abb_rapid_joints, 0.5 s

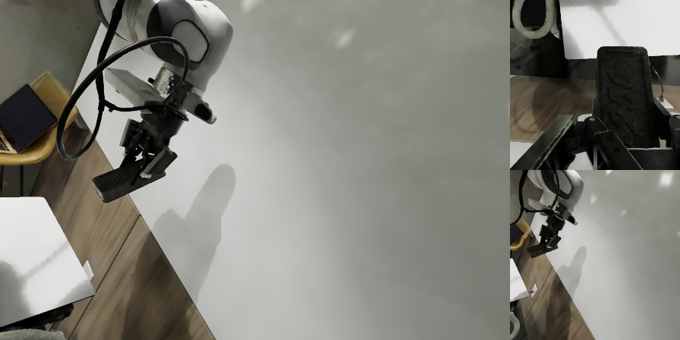R joints 24 -13 -24 -142 -12 126 5, 431 -11 273, -6 -6 -100, -5 100 -6, 49. Camera 139 -410 537, 84 48 -24, 53 -65 55
MoveAbsJ [24.1,-13.3,-23.5,-142.2,-11.6,125.8,5.4], vmax, fine, tool0;
g_MoveTo 49.3;

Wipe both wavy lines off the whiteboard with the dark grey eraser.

MoveAbsJ [26.5,-3.4,-22.8,-138.6,-3.4,113.4,1.4], vmax, fine, tool0;
g_MoveTo 8.8;
